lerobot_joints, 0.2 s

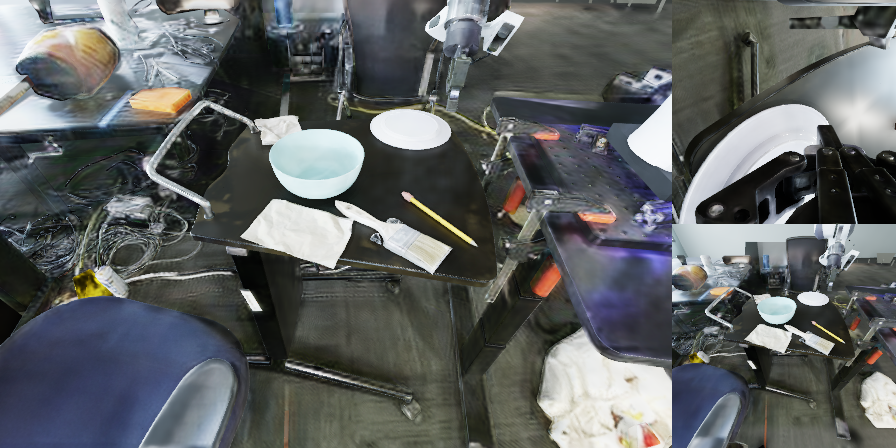R joints -16 47 -39 -122 56 107 -96, 277 -269 63, 5 65 -76, 6 76 65, 0. Camera 439 463 386, 10 -71 -70, -99 -13 -1
{"j1.pos": -16.3, "j2.pos": 47.2, "j3.pos": -39.1, "j4.pos": -122.5, "j5.pos": 56.5, "j6.pos": 107.2, "j7.pos": -95.5, "grip.pos": 0}

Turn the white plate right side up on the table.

{"j1.pos": -17.3, "j2.pos": 50.6, "j3.pos": -36.4, "j4.pos": -121.7, "j5.pos": 59.2, "j6.pos": 109.5, "j7.pos": -97.1, "grip.pos": 0}
